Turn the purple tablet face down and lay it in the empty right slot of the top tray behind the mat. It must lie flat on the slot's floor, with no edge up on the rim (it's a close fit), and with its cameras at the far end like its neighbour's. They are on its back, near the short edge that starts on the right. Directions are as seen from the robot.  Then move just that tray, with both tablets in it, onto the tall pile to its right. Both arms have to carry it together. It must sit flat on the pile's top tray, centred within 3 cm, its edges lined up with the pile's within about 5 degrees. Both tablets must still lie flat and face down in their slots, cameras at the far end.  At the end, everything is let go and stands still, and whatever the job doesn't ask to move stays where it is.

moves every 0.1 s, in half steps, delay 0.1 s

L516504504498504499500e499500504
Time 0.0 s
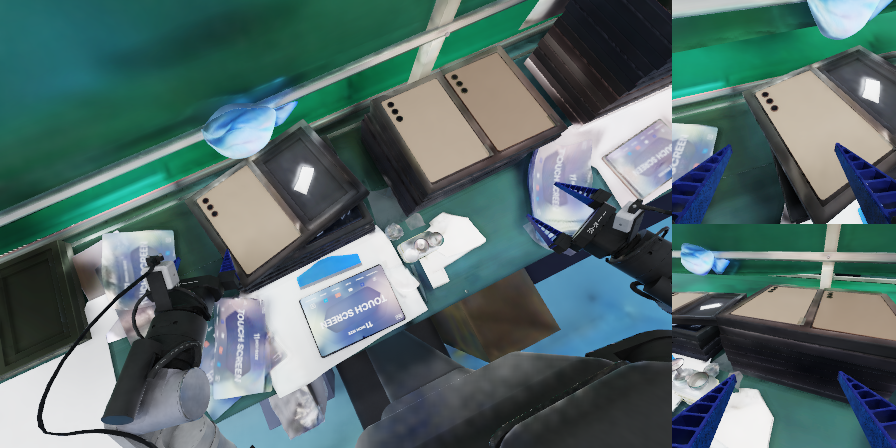C578 R614657300431525568570500572104e655607193 L429657268488556582599497516103e463646162

L558518516493518497500e496500511
L615532526487536495500e491500522
L663544523481552493500e488498530
L693554507474564494500e486496535
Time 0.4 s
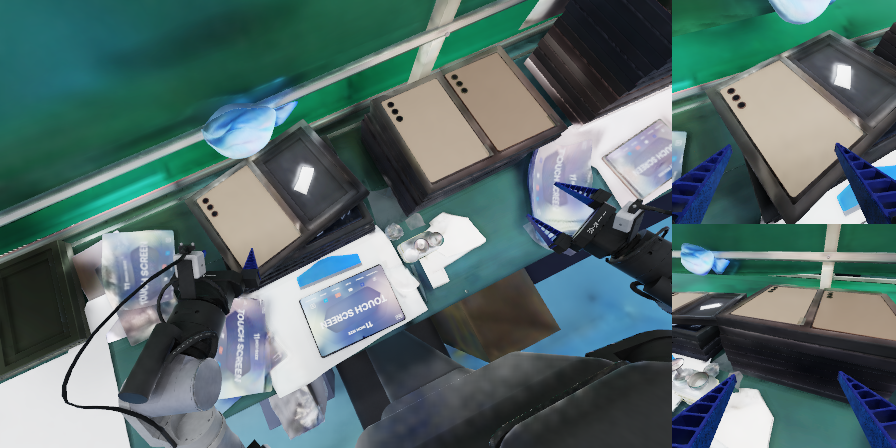C578 R614657300431525568570500572104e655607193 L446663272505562578600495498103e462646165

L703556481471570497500e484496541
L700556452470572499500e486494540
L678554424470572501500e488494536
L647548410471568502500e489494534
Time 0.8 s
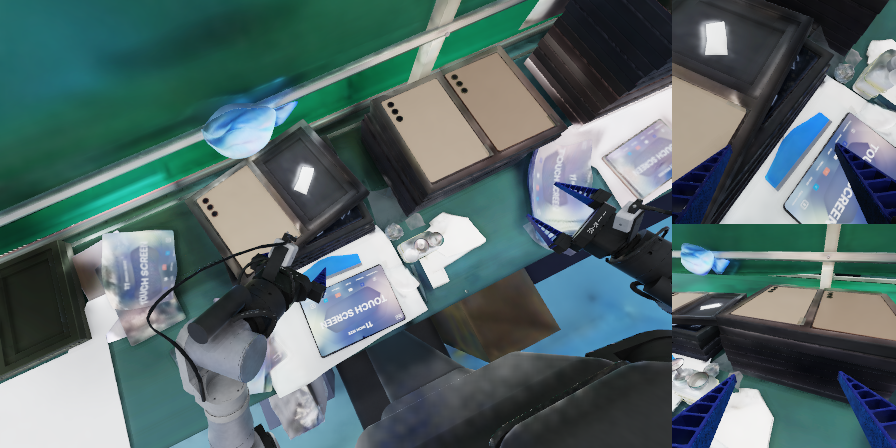C578 R614657300431525568570500572104e655607193 L487675265541576551586487451103e460646172

L611538410475558503500e489494528
L574528422481544503500e491494522
L539516451488526504500e495496513
L514506482495510502500e497498507
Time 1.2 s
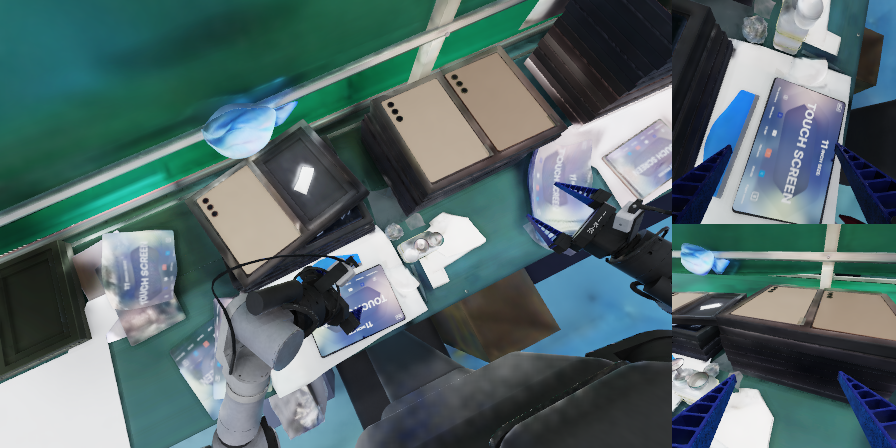C578 R614657300431525568570500572104e655607193 L508682248553582520563478426103e458645177

hold
hold
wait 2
L500528500
L500556500
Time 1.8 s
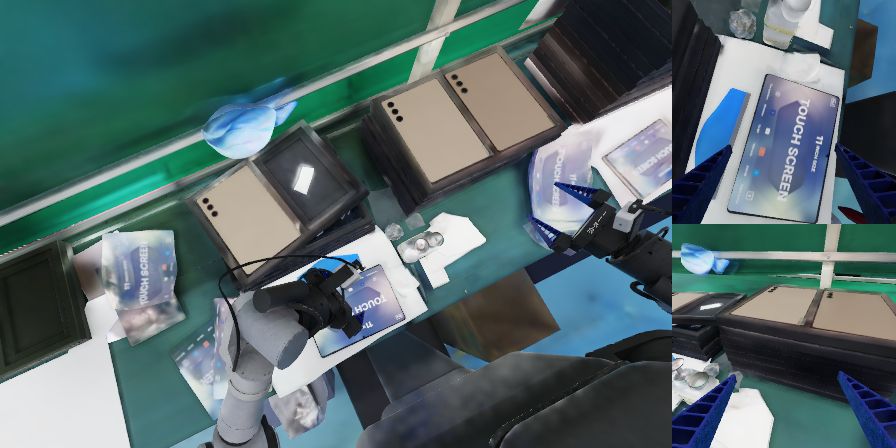C578 R614657300431525568570500572104e655607193 L509683247553583518561478424103e458644177

L500568494
L502568494e501500481
L501570496e502500484
L498570495
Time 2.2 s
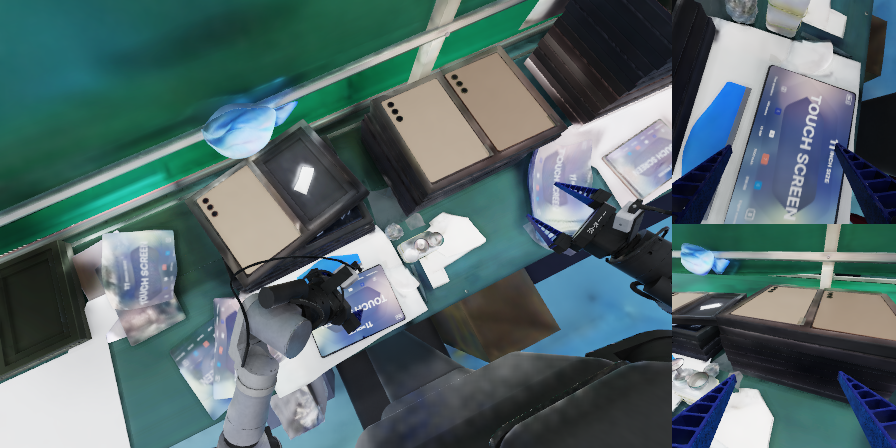C578 R614657300431525568570500572104e655607193 L509696247553583519561478424103e459646174

L501568496
L502568494
L501550496
L500530496
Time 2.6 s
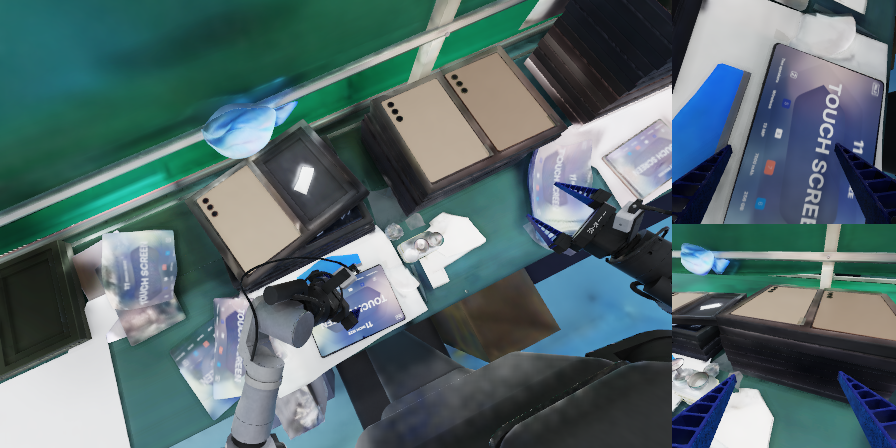C578 R614657300431525568570500572104e655607193 L509709247553583518561477424103e462647172

L504512491
L508504484
L511500472
L506500462
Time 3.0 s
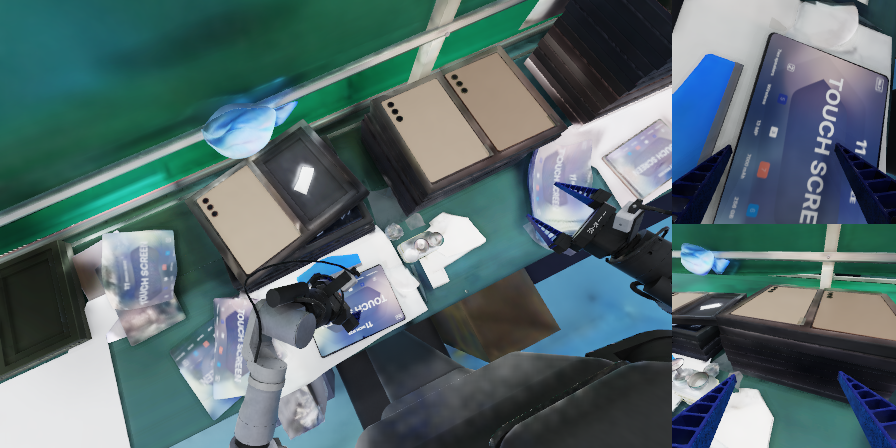C578 R614657300431525568570500572104e655607193 L510712245553583518561477424103e463647170

L509502456
L510502452
L510502452
L510502452
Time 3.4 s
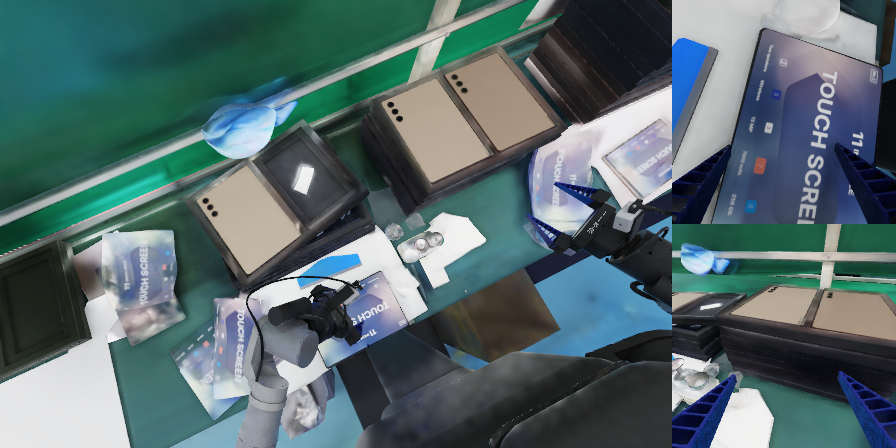C578 R614657300431525568570500572104e655607193 L511712237553583519561478424103e463646162

L512500453
L512500453
L511500455
L511502455
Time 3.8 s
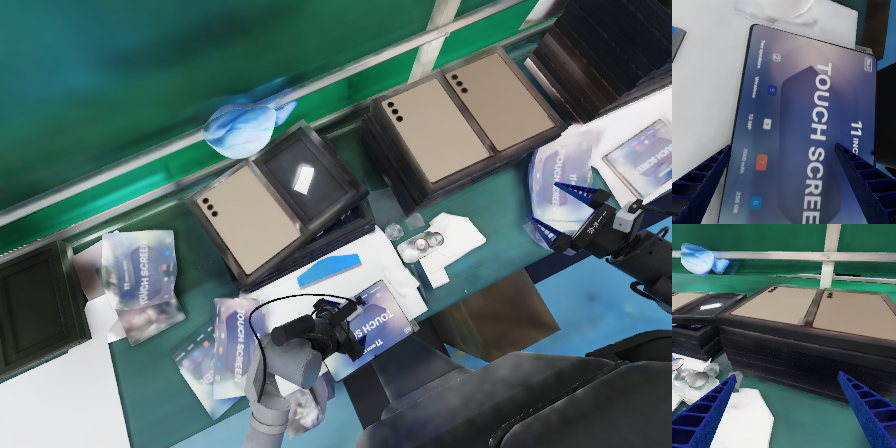C578 R614657300431525568570500572104e655607193 L513712228553583519562478424104e464644154

L507500471
L505496487
L497466503498498499500
L492440510499494497500
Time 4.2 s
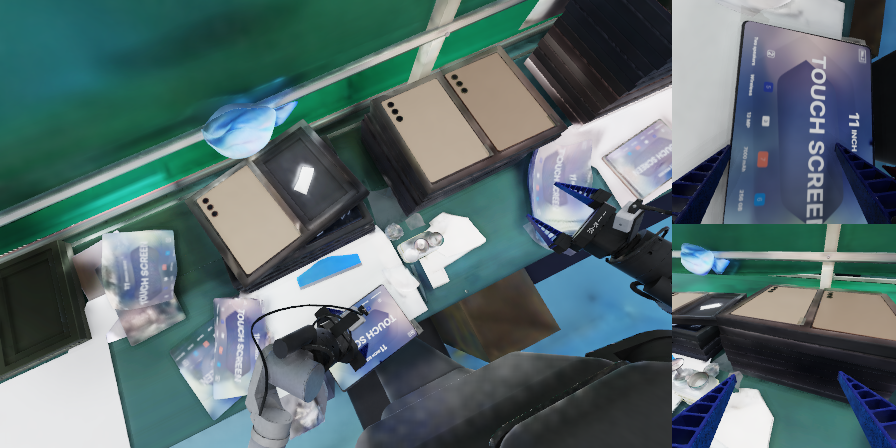C578 R614657300431525568570500572104e655607193 L514711223553583518562477425104e464643149

L479434522500482496500
L468442522498470493500
L465448518497466492500
L466450517497464492500
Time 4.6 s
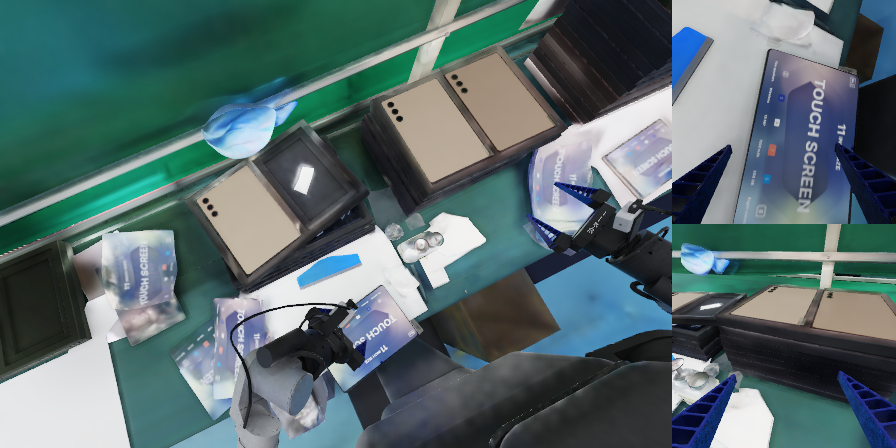C578 R614657300431525568570500572104e655607193 L509698227553581525572472436104e462641148

L467450519497464492500
L467452517495466491500
L467452517497466492500
L467450519497464492500
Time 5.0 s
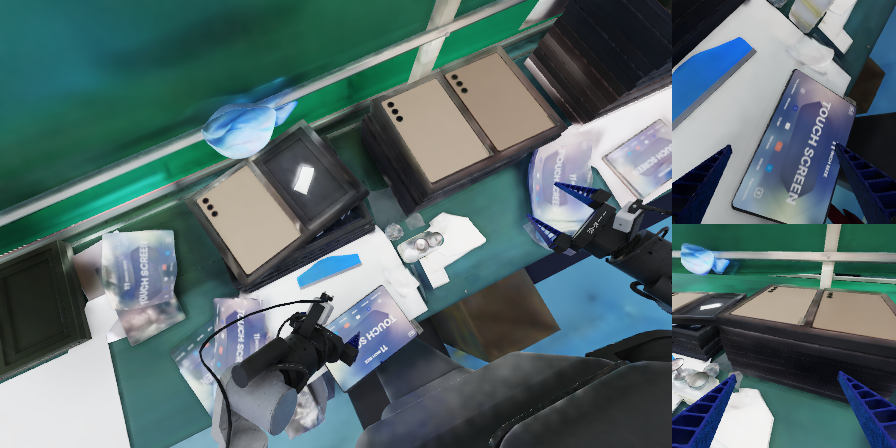C578 R614657300431525568570500572104e655607193 L503688231551579536584465458104e462639145

L467450517497466490500
L467450519497466490500
L479472509497480497500
L494492504
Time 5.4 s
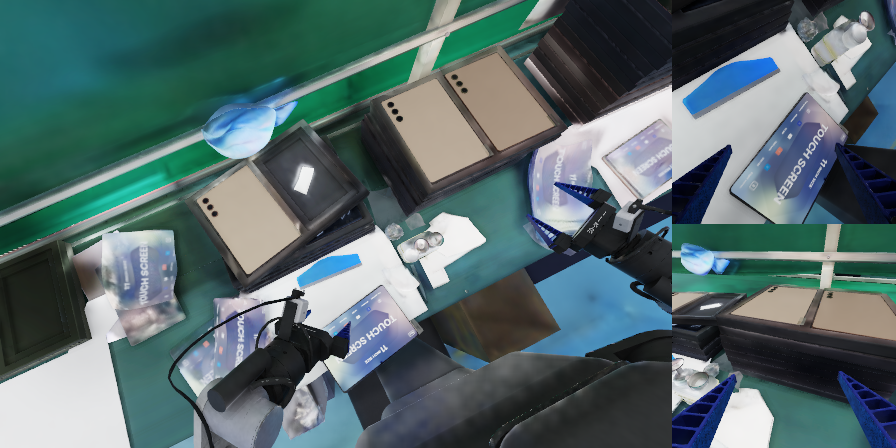C578 R614657300431525568570500572104e655607193 L496678234546577545589458480104e463638143

L500500500
hold
hold
L501500498499498497500e503500497
L507504492495494491500e505498493
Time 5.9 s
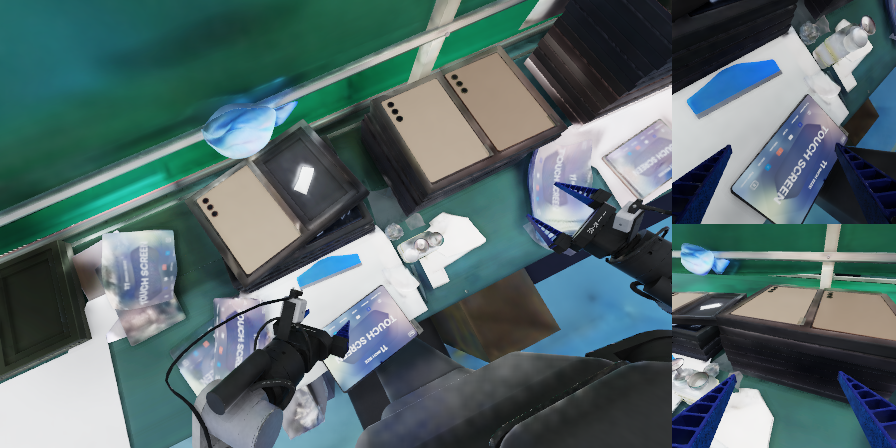C578 R614657300431525568570500572104e655607193 L496678235545577545589459481104e463638143

L513508484489488485500e507496488
L523512475482482476500e511496483
L530514469476478469500e513494479
L534514462471474465500e516492476
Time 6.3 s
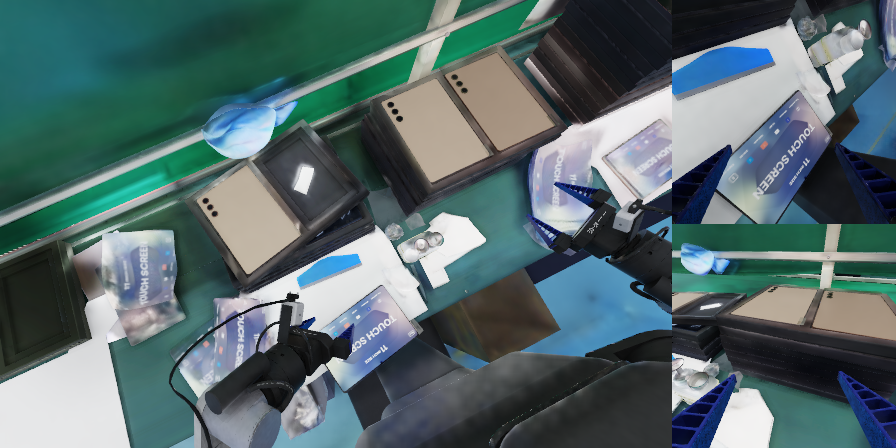C578 R614657300431525568570500572104e655607193 L500679231551574543584445495104e465638140

L538514457465468458500e518490471
L542512454458462453500e521486468
L540508453453458449500e523484464
L542502454450456446500e525482463
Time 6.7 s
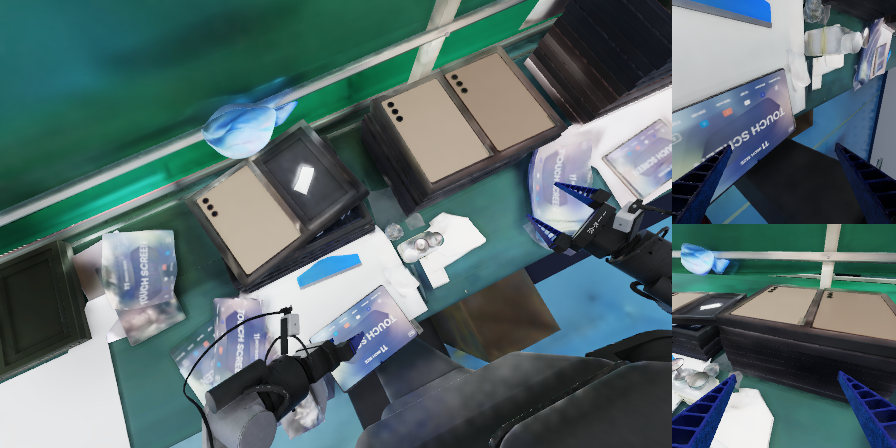C578 R614657300431525568570500572104e655607193 L508681222564567537559426531104e469635134

L539500455447452445500e528478462
L537496456441450442500e531476460
L529494458437448441500e531472460
L523492464436444438500e532468461
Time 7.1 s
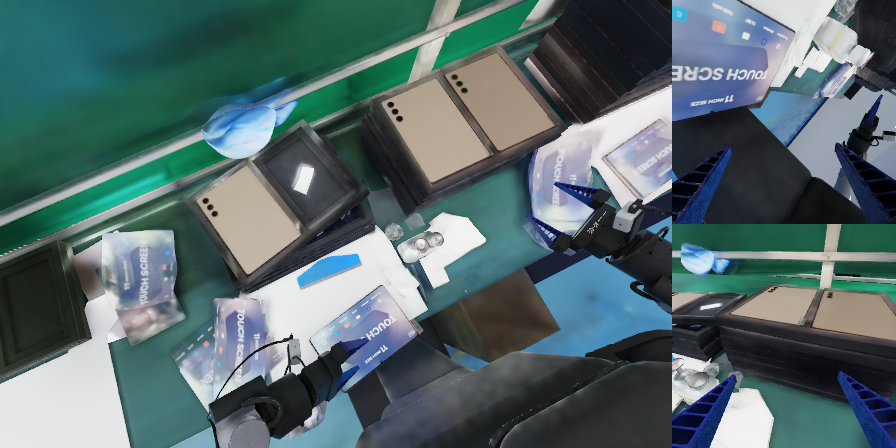C578 R614657300431525568570500572104e655607193 L517680213576552538508434575104e474631126

L516492465432444437500e534466462
L506496468431444436500e534466464
L498498473432444437500e533462466
L490500470432444437500e532460468
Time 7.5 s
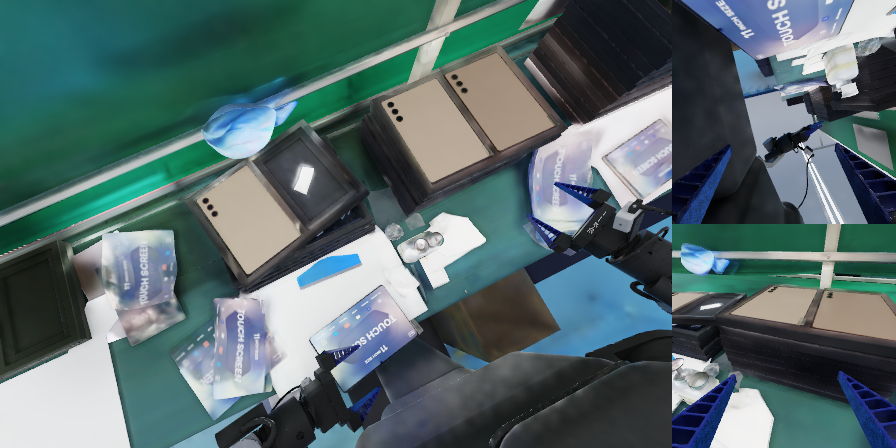C578 R614657300431525568570500572104e655607193 L519678207579536549452487587104e481624118

L484504470434444438500e533458470
L478510470436444438500e533458472
L472514467438446439500e531458476
L468518462443448443500e530458479
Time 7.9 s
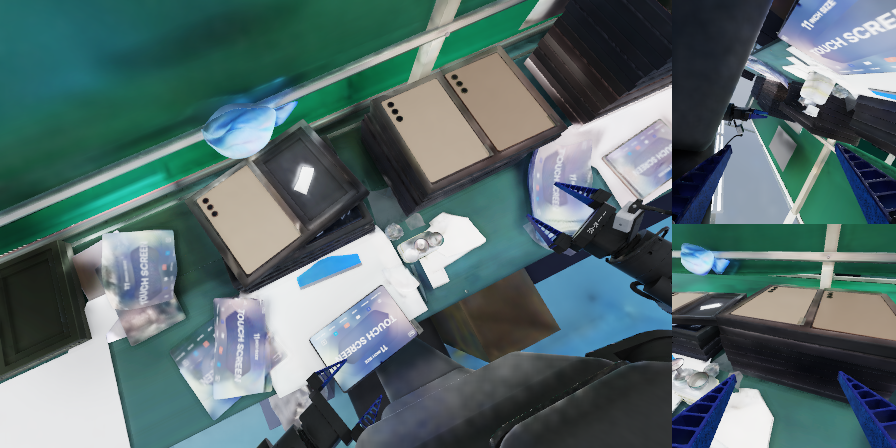C578 R614657300431525568570500572104e655607193 L515678201571528565432552552104e487615112

L466522461448448447500e527458481
L467524457451452451500e526460484
L468524455456454453500e522464487
L470522456462458459500e521468489
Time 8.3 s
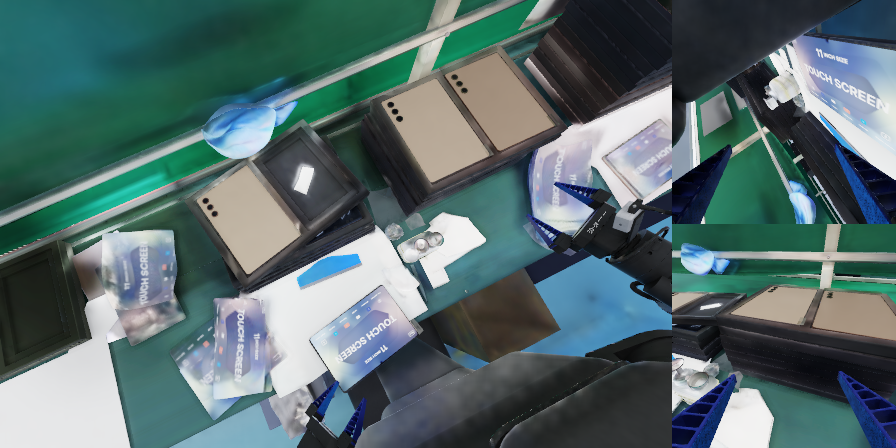C578 R614657300431525568570500572104e655607193 L508682193555530578450587502104e493608109

L474522456467464463500e518472492
L476518463473468470500e516476493
L480516469479474477500e512478496
L488510476485480483500e508484497
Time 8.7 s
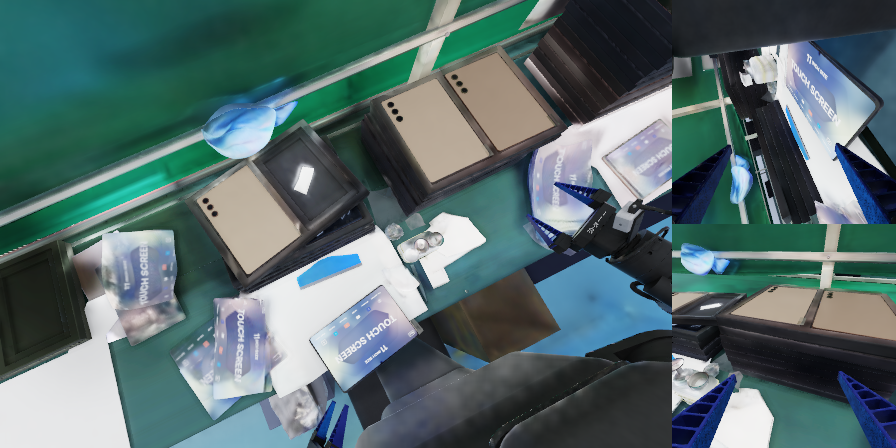C578 R614657300431525568570500572104e655607193 L503686186543535583477593473104e496602107

L493506484490488492500e505490498
L497504492497496497500e503496499
hold
hold
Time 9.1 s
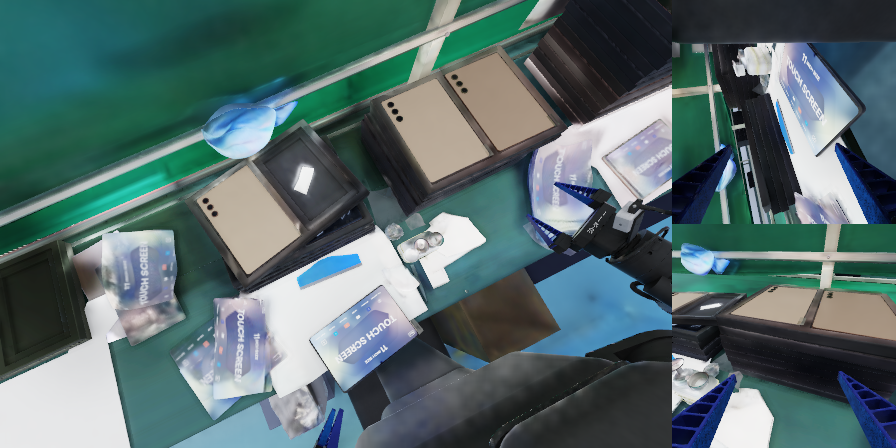C578 R614657300431525568570500572104e655607193 L502687183539537584484593466104e497600107

hold
hold
L500528500503500499482
L500558500505500498482
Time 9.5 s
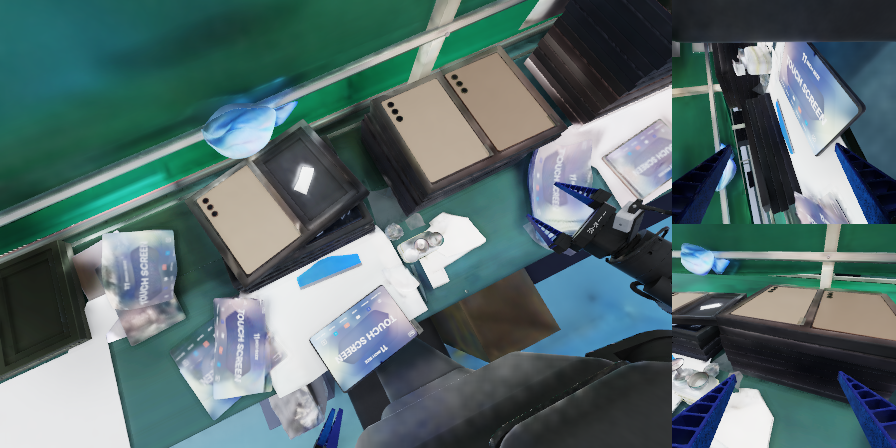C578 R614657300431525568570500572104e655607193 L501688183539537584485593467100e497602107

L500564500505500498490
L501566498505500498480
L503566499505500498482
L502560501503500497490
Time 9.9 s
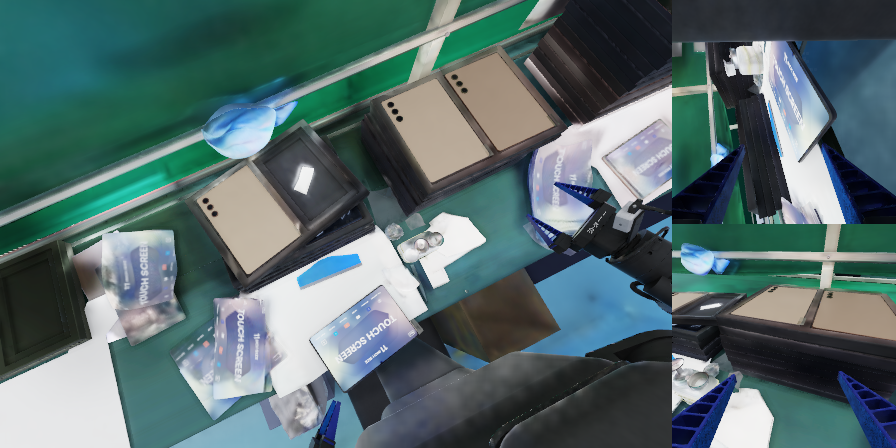C578 R614657300431525568570500572104e655607193 L501700183540532586486595471073e496616112

L500536500
L501530498501500498482
L503532497503500499482
L502532501503500499490
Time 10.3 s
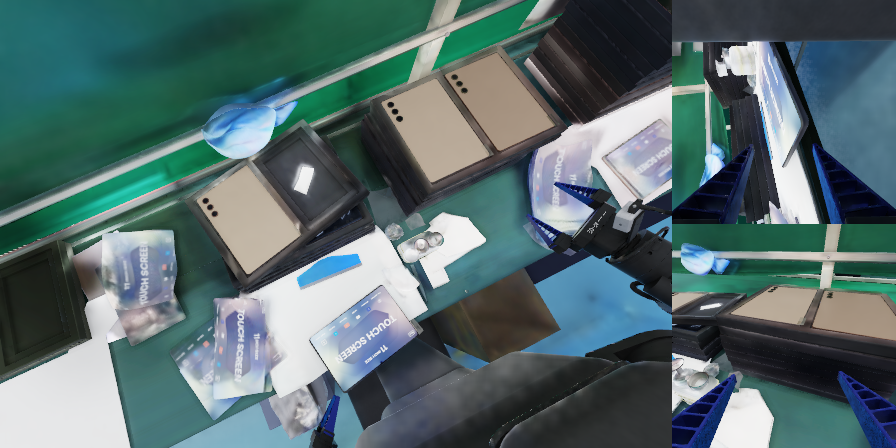C578 R614657300431525568570500572104e655607193 L502709183540530587488595472055e494625117

L500526500
L500520500
L501516498503500499500
L501512498
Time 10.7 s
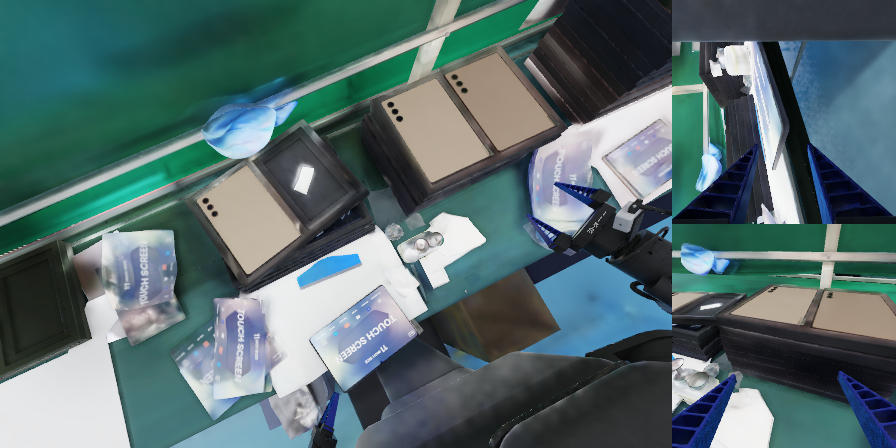C578 R614657300431525568570500572104e655607193 L502713183540529587488596474050e493631121

L500514500
L502512501
L502512501
L501508498
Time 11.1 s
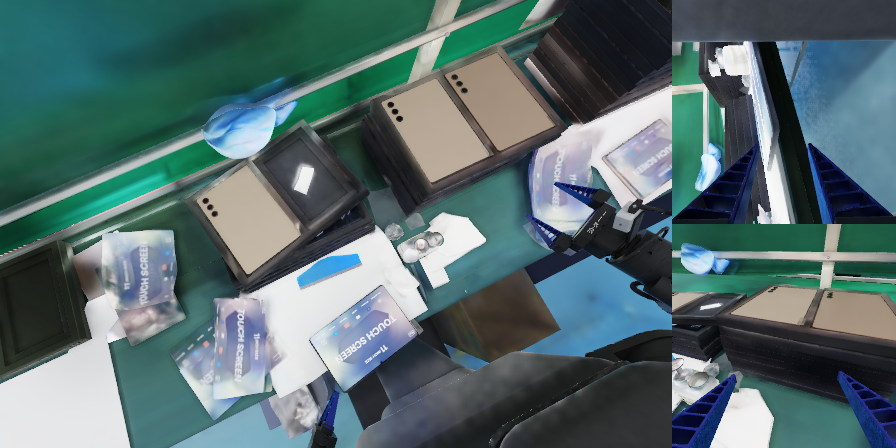C578 R614657300431525568570500572104e655607193 L501716183540528587488596474050e492634124

hold
hold
hold
hold
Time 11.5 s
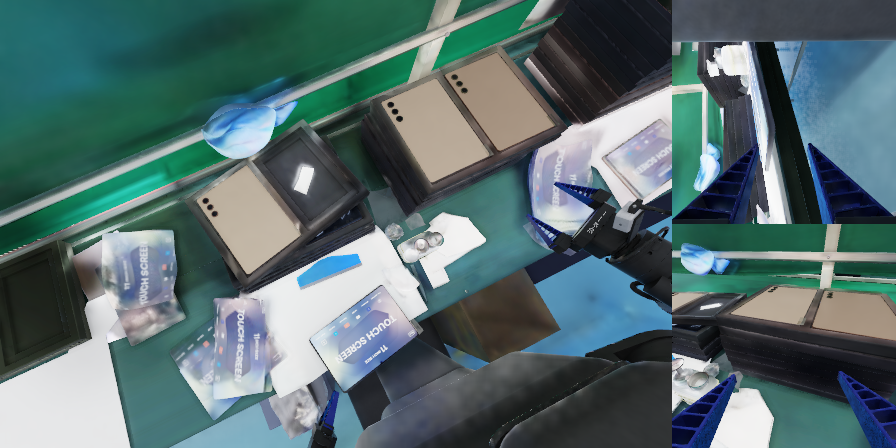C578 R614657300431525568570500572104e655607193 L501717182540528587489596474050e492635125

L511500521505502498500
L520498542508502497500
L523498552510500495500
L521498549509500495500
L521500549508500497500
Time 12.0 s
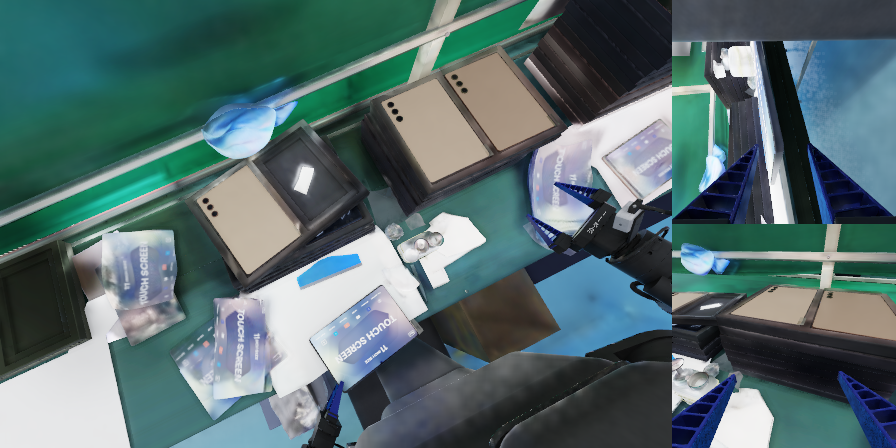C578 R614657300431525568570500572104e655607193 L505716191541522588491598480050e493638128

L522498547508500497500
L519500540
L514500529
L507500516500500500460
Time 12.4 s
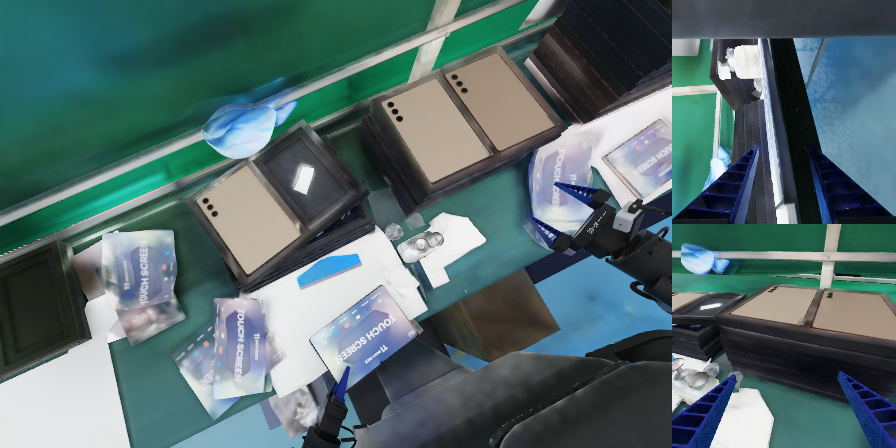C578 R614657300431525568570500572104e655607193 L509716200541518589493598484050e495641131

L503500503500500500460
L501502498500500500464
L501502498500500500481
L499506497497500501482
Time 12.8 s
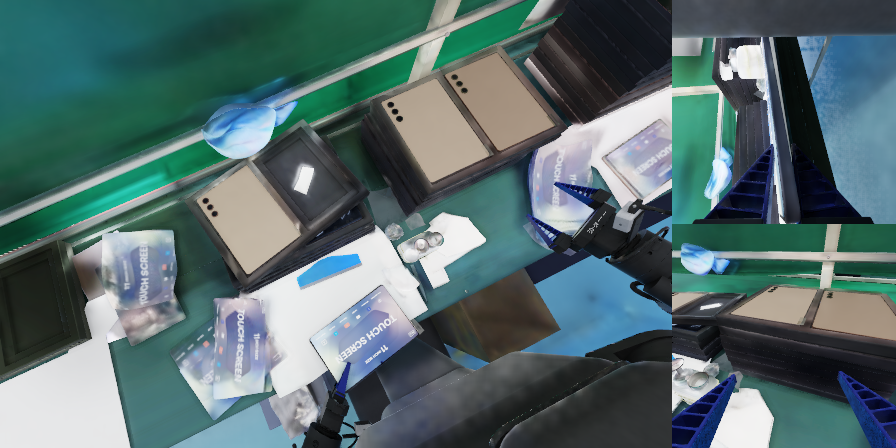C578 R614657300431525568570500572104e655607193 L510715201541516590493599485018e496641131

L499506497497500501483
L499506497
L500492496
L500476496
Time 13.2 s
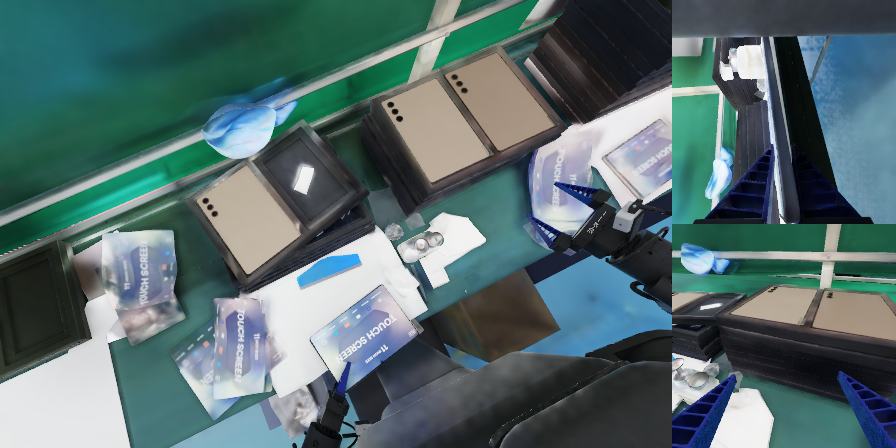C578 R614657300431525568570500572104e655607193 L510715201541516590493599485018e496640130

L491448501497502501490
L481430503497502501485
L457420511493506506487
L434418521486510508491e436418445
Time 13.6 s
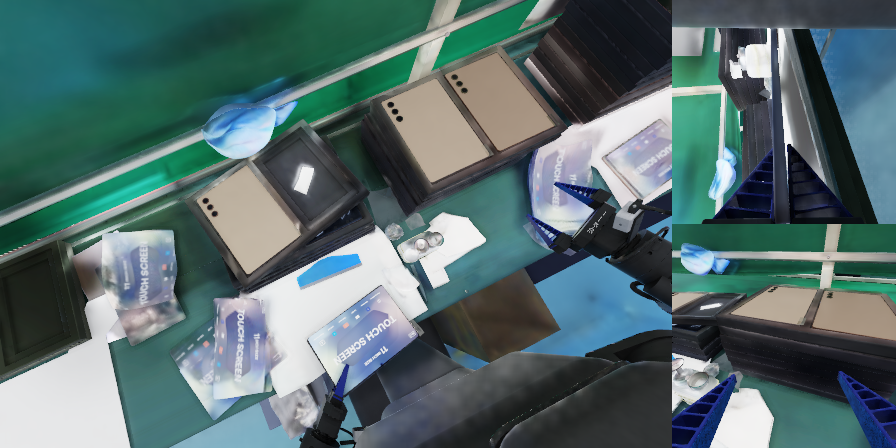C578 R614657300431525568570500572104e655607193 L507705202543520588492598481009e494630121

L421414527487512510493e418416457
L432410531491512507493
L436406533491514507493
L436404531489514506493
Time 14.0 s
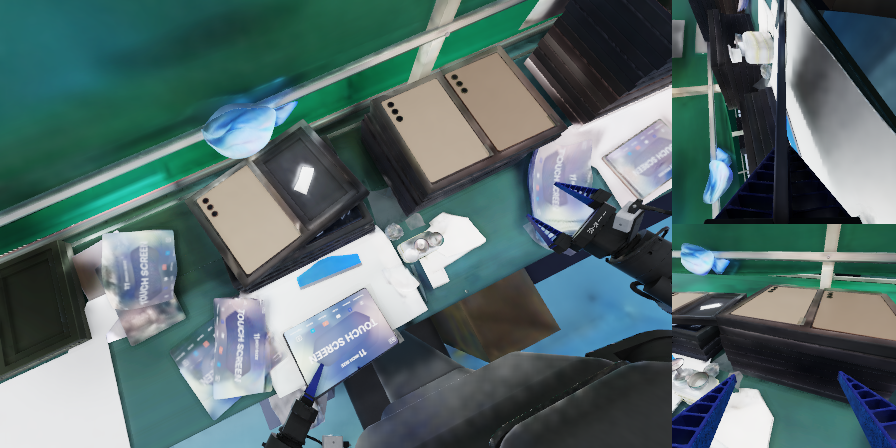C578 R614657300431525568570500572104e655607193 L491691206547535581484594469008e479613114

L436406531489514506493
L439408530489514506493
L441412524485516511493
L443414519483518517493
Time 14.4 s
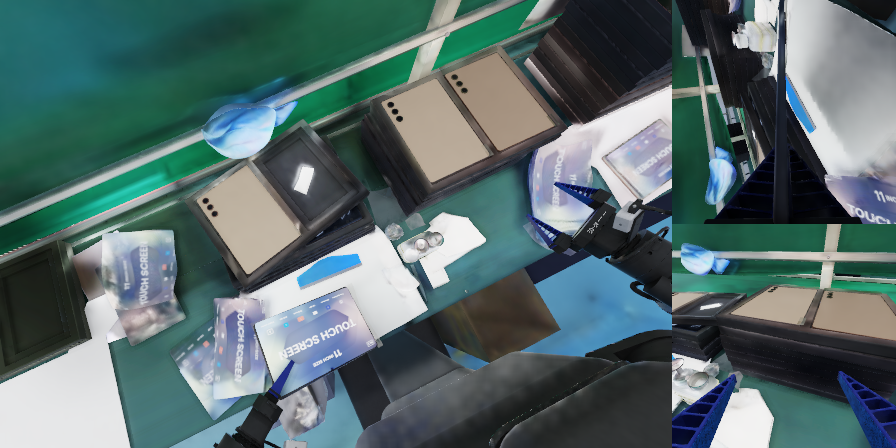C578 R614657300431525568570500572104e655607193 L475674211550547572475588460008e462594115

L455424510481518521493
L463436502480516524493
L471444497480516524493
L472446495481516527493
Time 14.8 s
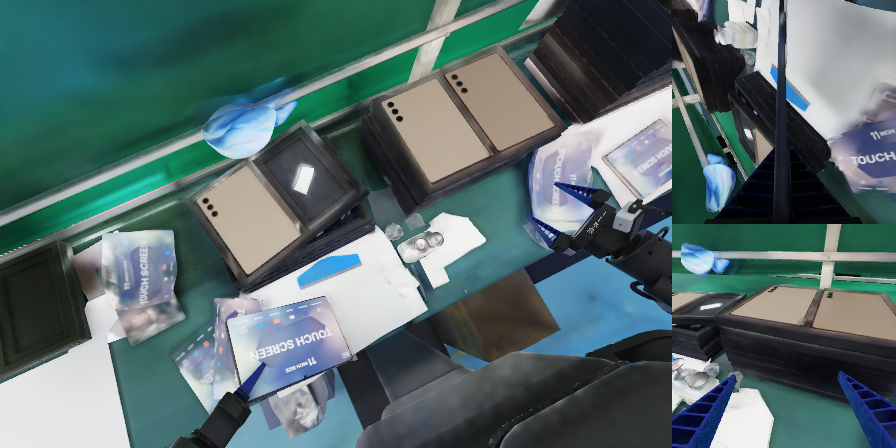C578 R614657300431525568570500572104e655607193 L463661212547566559457575450008e454574121

L474448496481516527493
L472450495479516526493
L472450495479516526493
L472450495479516526493
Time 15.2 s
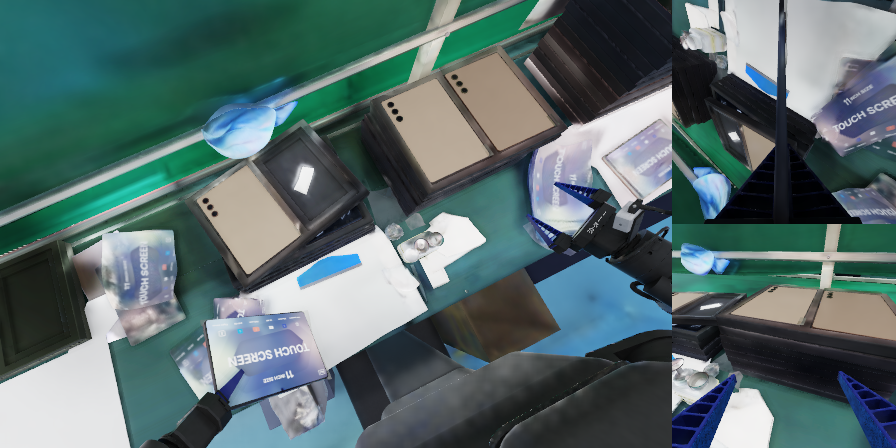C578 R614657300431525568570500572104e655607193 L455651211536583543438556445008e455562125

L471452493479516526493
L468452494479516526493
L466452493479514526493
L465450495478514528493
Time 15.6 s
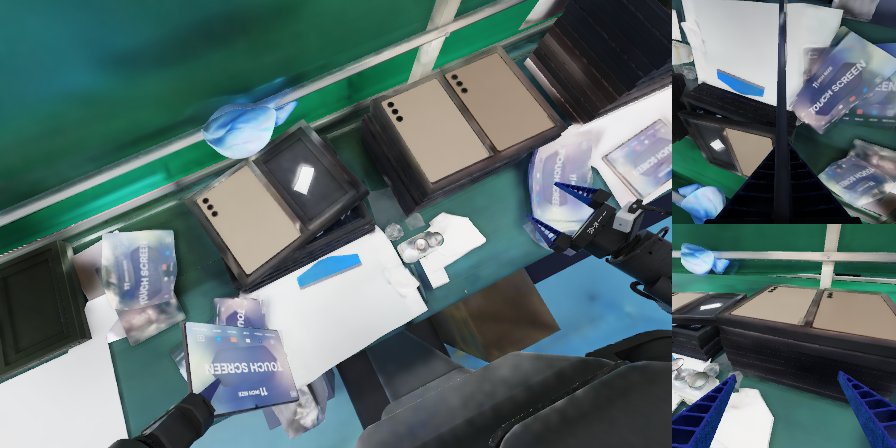C578 R614657300431525568570500572104e655607193 L447641209522594526424533444008e454557129

L464450494478514528493
L464452494478514528493
L480472496487508516493
L498490499e488514504
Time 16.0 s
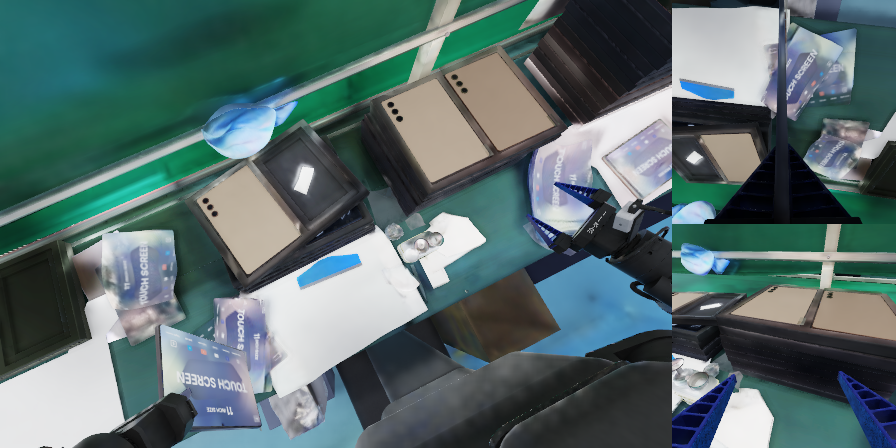C578 R614657300431525568570500572104e655607193 L439632209504599511415510448008e450555134

L504500495e492514499
L505500498
L503500497
L503500497
